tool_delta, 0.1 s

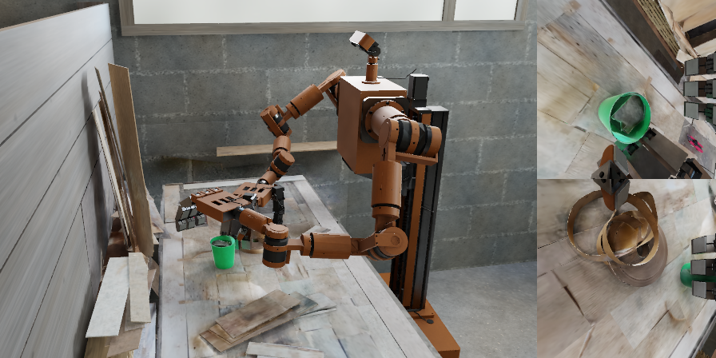R -20 811 1668, 20 98 3, 92 -20 34, 114, tips -129 -32 146, -224 -160 110, -202 -193 106, -174 -219 95. L -140 744 1520, 11 99 2, -99 11 -3, 115, tips -133 41 141, -208 171 111, -183 202 108, -153 225 98. Camera 851, 0 34 94, 100 0 0

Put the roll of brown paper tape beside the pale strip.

R500500502501501503500t500500500i500500500m500500500r500500500 L500500500500500500499t500500500i501500500m500500500r500500500
